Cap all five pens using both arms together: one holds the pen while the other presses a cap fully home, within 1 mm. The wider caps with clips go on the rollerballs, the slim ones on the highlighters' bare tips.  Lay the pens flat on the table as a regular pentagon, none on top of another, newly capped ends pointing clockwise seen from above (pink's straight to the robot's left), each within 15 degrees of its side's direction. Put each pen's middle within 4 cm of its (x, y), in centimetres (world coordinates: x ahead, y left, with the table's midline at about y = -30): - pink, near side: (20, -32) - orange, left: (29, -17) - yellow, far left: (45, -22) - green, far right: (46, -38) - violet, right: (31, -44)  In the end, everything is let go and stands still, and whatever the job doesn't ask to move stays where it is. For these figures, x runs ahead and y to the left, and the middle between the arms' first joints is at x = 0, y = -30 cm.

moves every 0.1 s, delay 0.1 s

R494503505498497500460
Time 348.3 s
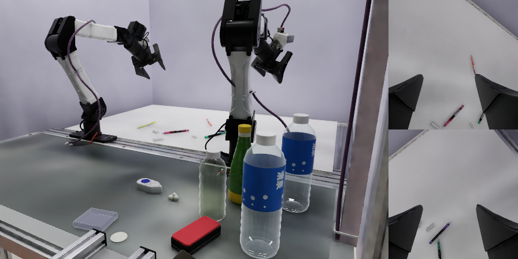C515 R579527534562555557553524419087 L455526593539550577587452487086

R489507510496494500460
R474516522491486501460
R461523533487479502482
R447527543483471502486
R442525549482467501500
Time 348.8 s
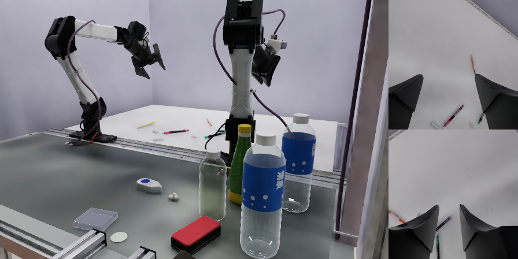C515 R569537541550564558565517425031 L455526593539550577587452487086

R439522550482465500500
R438524549482464500500
R439526546481463500500
R439527545481463500500
R438528542480462501500
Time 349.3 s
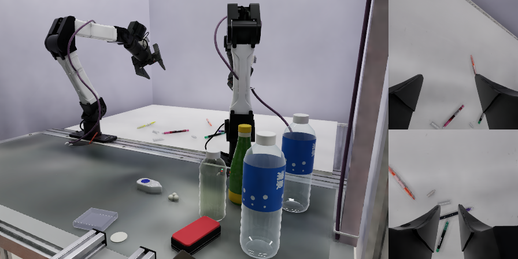C515 R546550561524580556590504456030 L455526593539550577587452487086

R437529540480462502500
R440529539482463501500
R444528539484464501500
R455529534489470501500
R464529530493475501500
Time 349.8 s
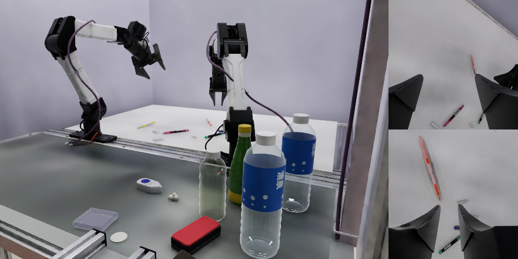C515 R524564580501590543600501496030 L455526593539550577587452487086

R478528515495483500500
R487525510498489500500
R492515505500493500500
R493508506502495500500
R494505505502496500500
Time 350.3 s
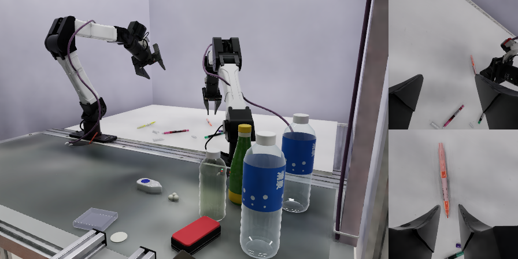C515 R521574584496592539600501507030 L455526593539550577587452487086

R494505503501496500500
R494504502500497500500
R494504501500497500500
R494504501500497500500
R494503501500497500500
R495503501500497500500
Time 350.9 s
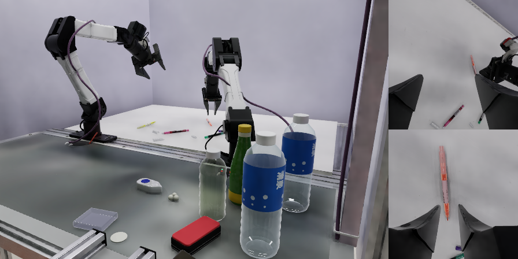C515 R520574584496592539600501508030 L455526593539550577587452487086

R496503501
R498501501
R500498502
R501498502
R501498501
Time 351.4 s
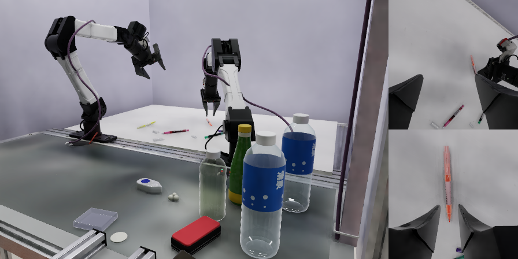C515 R519576584495592539599501510030 L455526593539550577587452487086

R501498501
R501498501
R500498501
R501498501
R500498501
R500498501
R500502502
R499506504
R498515505
R498524506
R498526504
R498527500
R499524497
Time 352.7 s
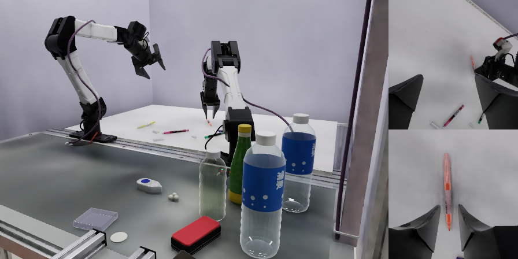C515 R519581586495592540599501510030 L455526593539550577587452487086

R499522496498500500500
R499517497
R499514496
R499512495
R499511495
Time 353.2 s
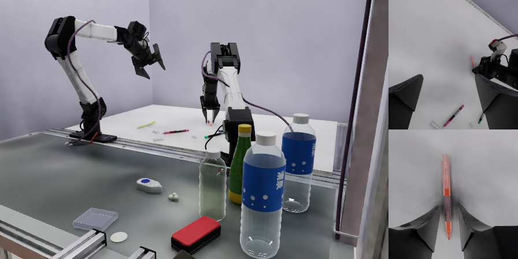C515 R519585587495591540599501510030 L455526593539550577587452487086

R499510495
R499510494
R499510494
R499509494
R499509493497500500500
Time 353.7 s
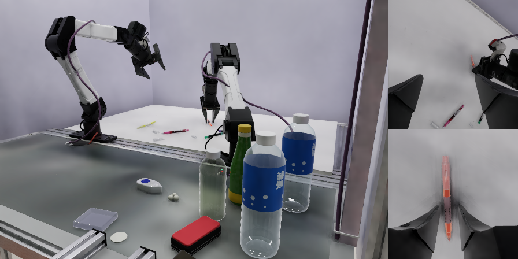C515 R518585587495591541599501510030 L455526593539550577587452487086

R499509493497500500500
R499509493497500500500
R500509493497500500500
R500509493497500500500
R499509493497500500500
R499509493497500499500
R500509493496500500470 L499505498499501502460
R500508494496500500470 L498510497499502504460
R499506494496500500481 L495527490496506512460
R499504495496500500493 L491544484494510519481
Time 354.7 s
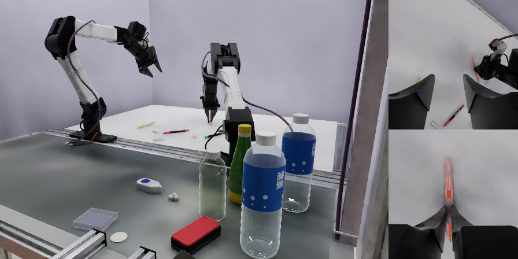C515 R519585587495591541599501510009 L454528593539552576588454487044

R499500497497500500493 L488563477492515528486
R500496498497500500493 L486575472490520533495
R500484497498500500493 L486579470490522535500
R500472495500500500493 L485578472490523534500
R498457489500499501492 L489569479494520527500
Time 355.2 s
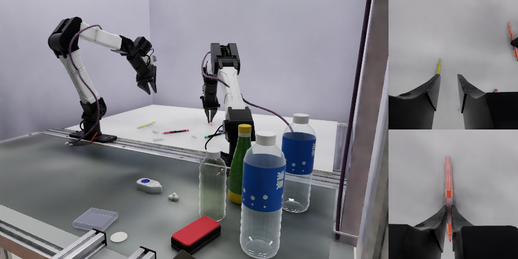C515 R519585587495591540599501510009 L450554584530574560595483473030

R495442485501497501492 L492560487498517521500
R480435478501489501492 L495546494501511513500
R466430478504482501492 L499534501503507507500
R449440478507472502492 L501520505504504502500
R438455475507466502492 L502512506504502500500
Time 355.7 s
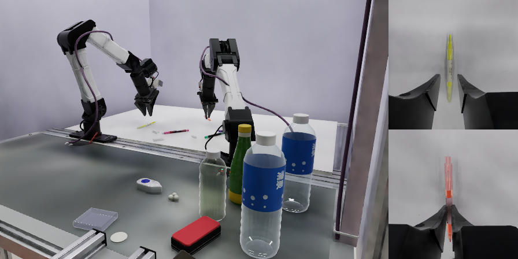C515 R511575580490593536597502523009 L445574577522584549592499460030

R446478477506468501492 L503504507504502500500
R456493485507473501492 L503500507504501499500
R476503496508483502492 L503499506504501500500
R490505504508490502492 L502498505503501500500
R498500510509496503492 L501499504
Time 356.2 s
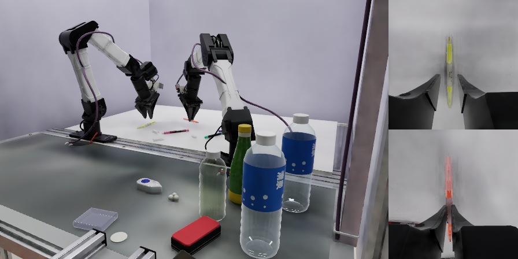C515 R495582569479594528586504551009 L446576578524583550591499459030

R499497512509498503493 L500499504
R499495512508499502492 L500499503
R501495510507499502492 L500500502
R502494508505499501492
R501495508505499501492
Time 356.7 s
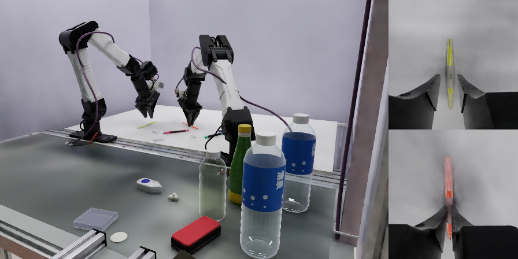C515 R495585570477592531585503553009 L446575579524582552591500458030

R501495508504499501492
R502495508504500501492
R502495507504500501492
R502495507504500501492
R502495506503500501492
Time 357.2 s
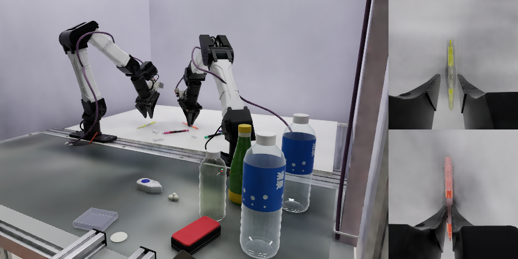C515 R494585571477592532585503553009 L446575579523582552591500458030

R502495506503500501493
R502495505
R502495505
R501495504
R500495503
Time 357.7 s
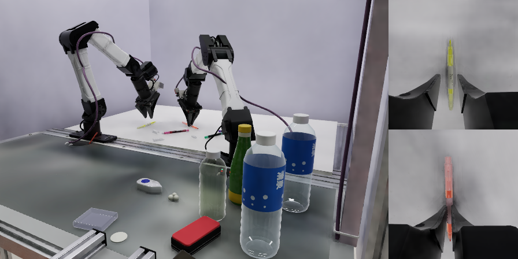C515 R494585571476591533585502553009 L446575579524582552591500458030

R500495502
R500495502
R500496501
R500496501
R501496501
R501496501
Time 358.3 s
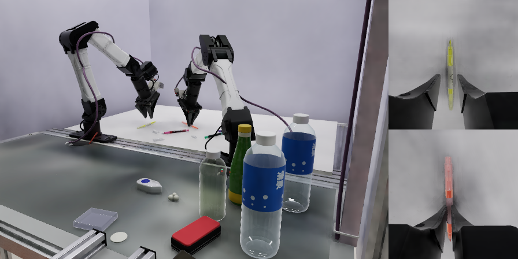C515 R494585572476591534584502554009 L446575579524582552591500458030

R501496501
R501496501
R501496500
R500497500
R500496500
R500496500
R500497500
R500497500
R500497500
R500497500500500500539
R500497500500500500539
R500497500500500499533
R501497500
R501493500
R501488501
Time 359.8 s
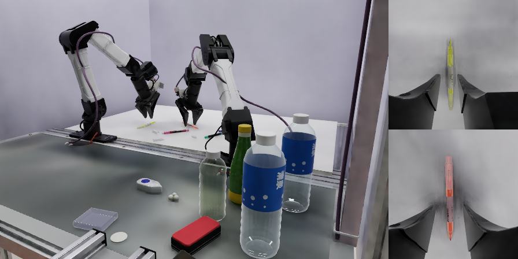C515 R494584572476591533584502554046 L446575579524582552591500458030

R500476502
R500465503
R500454497503500500484
R501449489503501501484
R502454473505502502488
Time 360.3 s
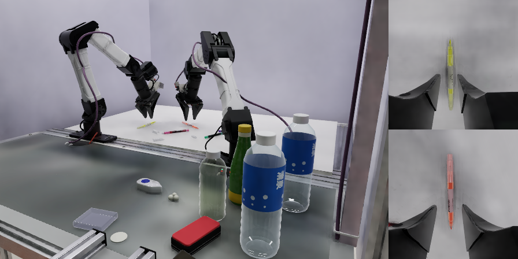C515 R495573571476590535584502554031 L446575579524582552591500458030

R504463461508504502500
R507482440506505502500
R505494433506507503500
R501502433507507504500
R501507434508508505500
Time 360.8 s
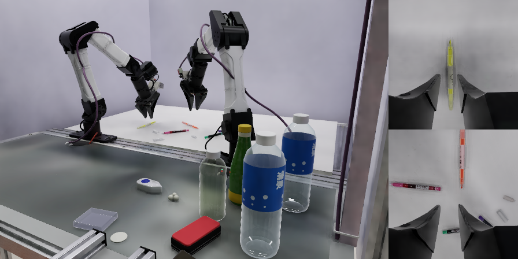C515 R499562549475588541585501552031 L446575579524582552591500458030

R501513444508508505500
R501518453508509505500
R498526472506508504500
R497533485504507503500
R498535497502505501500
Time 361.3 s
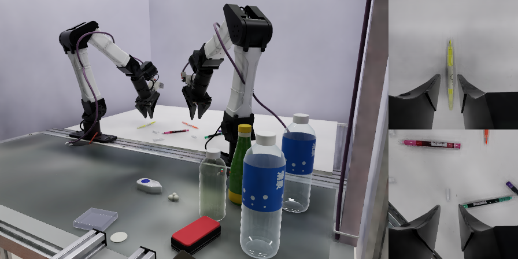C515 R501568523473583548588502547031 L446575579524582552591500458030

R499534500500504500500
R498524504500503500500
R497518505500503500500
R497514505499503500500
R498513503499503499500
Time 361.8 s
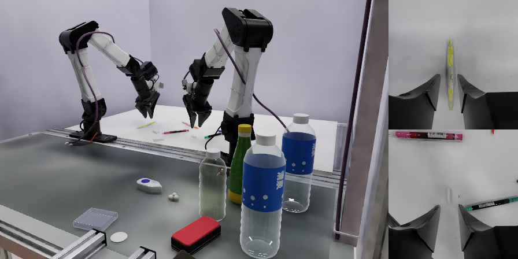C515 R501573523472582550589502546031 L446575579524582552591500458030

R499514501498503499500
R499514500497503499500
R499513499497502499500
R499508499
R499502500
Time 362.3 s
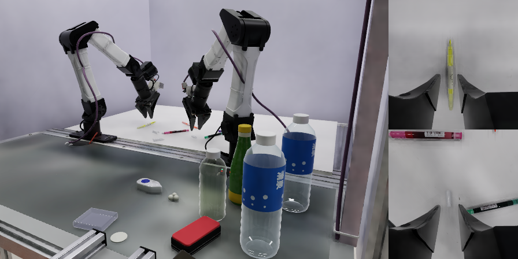C515 R501577523474583549590502544031 L446575579524582552591500458030

hold
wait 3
R500504500500499500500 L502504501501500499500
R499508501501498500500 L503508502
R500516499 L503516501
R500522496499497499500 L503519502501501499500
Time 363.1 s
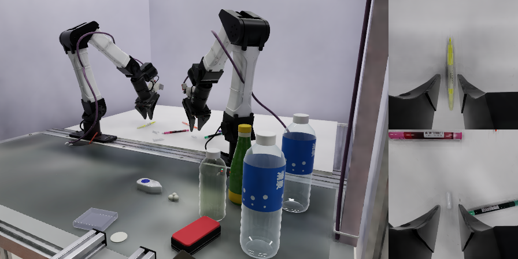C515 R501578523474583550590502544031 L446578578523583551591501458030

R501522496499497499500 L503518502
R500518497499497499500 L503514503502501498500
R499511499500497500500 L505508504502501498500
R499508500500497500500 L504508504
R500509497499497499500 L502508501
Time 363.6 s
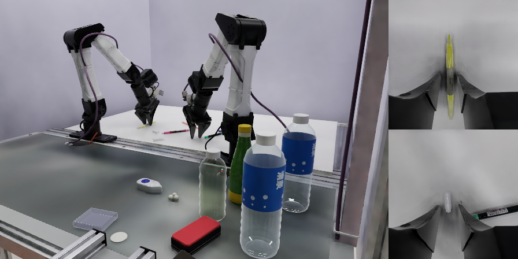C515 R501584522475584549590502544030 L446584578523583551591501458030

R502509495498497499500 L500508499
R503509494497497498500 L498508497
R503509492496497498500 L497508496
R503509492496497498500 L497508496
R503509492496497498500 L496508495498501502500
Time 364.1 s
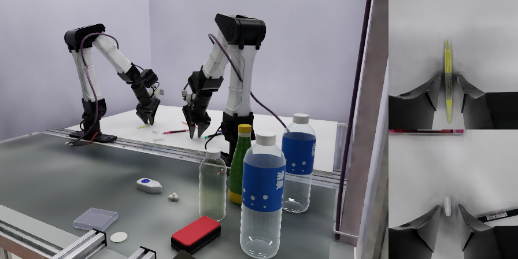C515 R500584524474582550590502544030 L447584579525581553591500458030

R503509492496498498500 L496508495497501502500
R503508492496498498500 L495508494497501503500
R503508491496499498500 L494508494497501503500
R504508491496499498500 L494508494497500503500
R504508491496499498500 L494508494497501503500
R504508491495499498500 L494508494497501503500
R503508491496500498500 L494508494497501503500
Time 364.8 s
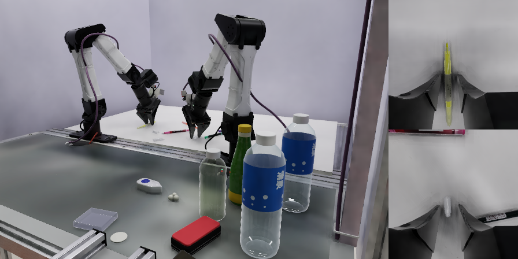C515 R500584524473582551589501546030 L447584579525581553591500458030

R504508491496500499500 L494508494497500503500
R504508491495500499500 L494508494497500503500
R503508492495500499470 L494508494497500503470
R503507492495500498470 L495507495497501503470
R503505493495500498481 L494506496497500504481
R502504495495500499492 L494505496497500504492
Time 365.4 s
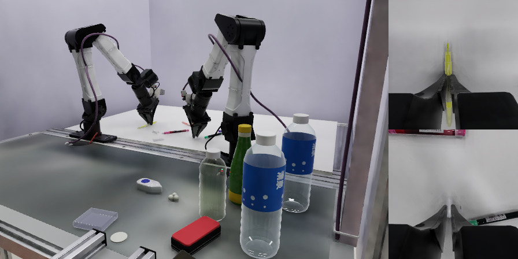C515 R500584524473582551589501546009 L448584579526581553590499457009

R501499497497500499492 L495501497497500504492
R501495499497500499492 L496497498498500503492
R500483500499500500492 L496485499
R500471501 L497473499499499501492
R498456507503494500492 L500461492495505501492
R494443516508488501492 L505449487493511498492
